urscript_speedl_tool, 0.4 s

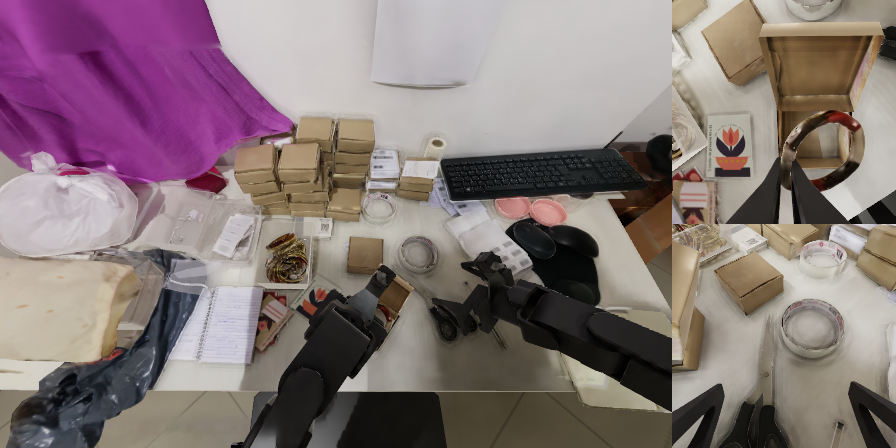R 220 557 199, -57 61 55, 70 1 71, 98. L 27 532 136, 18 89 43, 79 13 -60, 8. Base. Camera 624, -1 86 52, 100 1 0

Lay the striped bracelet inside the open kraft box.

speedl(in_tool([0.000, 0.000, 0.000, 0.00, 0.00, 0.00]), a=5) # right
rq_move(1) # right
speedl(in_tool([-0.011, -0.010, 0.026, 0.08, -0.02, -0.11]), a=5) # left
rq_move(246) # left
set_base([0.000, 0.000, 0.000])
